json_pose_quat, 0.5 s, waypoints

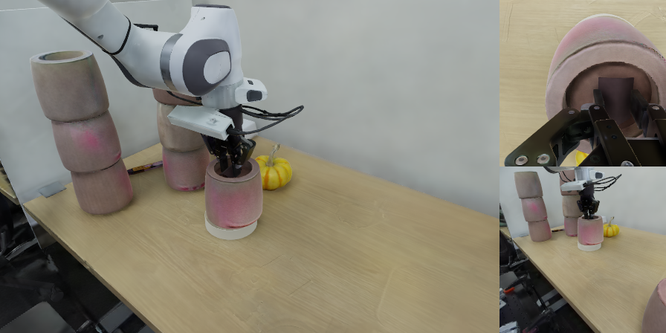R 566 46 157, 7 0 -100, -2 100 -1, 31. Camera 76 -368 556, 69 50 -52, 59 -81 0
{"arm": {"position": [0.566, 0.046, 0.157], "rotation": [0.036, -0.012, 0.999, -0.002], "gripper": 0.031}}

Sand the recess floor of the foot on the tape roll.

{"arm": {"position": [0.564, 0.015, 0.147], "rotation": [0.035, 0.001, 0.999, -0.002], "gripper": 0.000}}
